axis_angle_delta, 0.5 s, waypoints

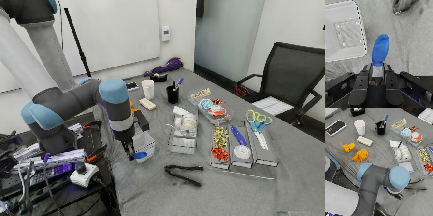R 285 -296 124, -1 1 -100, -1 -100 -1, 20. Camera 245 -734 616, 33 75 -57, 89 -44 -7

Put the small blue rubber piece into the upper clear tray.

position: 4.4 8.2 2.5; rotation: 0.02 0.24 -0.97 13.3; gripper: 2.0
